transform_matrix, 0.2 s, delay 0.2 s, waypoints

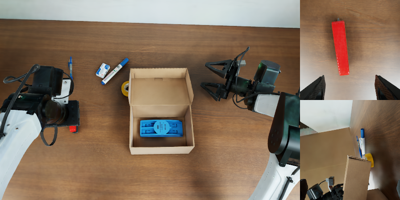R 473 -187 90, 40 91 -13, -20 -6 -98, 98. L 305 241 119, 29 1 -96, 9 -100 2, 52. Camera 58 6 811, 40 -1 -91, 3 -100 2
right matrix: 0.894 -0.205 0.398 0.473 -0.416 -0.055 0.907 -0.187 -0.164 -0.977 -0.135 0.090; gripper: 0.098
left matrix: 0.954 0.092 0.287 0.305 0.092 -0.996 0.010 0.241 0.287 0.017 -0.958 0.119; gripper: 0.052

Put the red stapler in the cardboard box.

right matrix: 0.893 -0.213 0.396 0.474 -0.415 -0.052 0.908 -0.187 -0.173 -0.976 -0.135 0.090
left matrix: 0.941 0.153 0.303 0.308 0.147 -0.988 0.043 0.255 0.306 0.004 -0.952 0.106
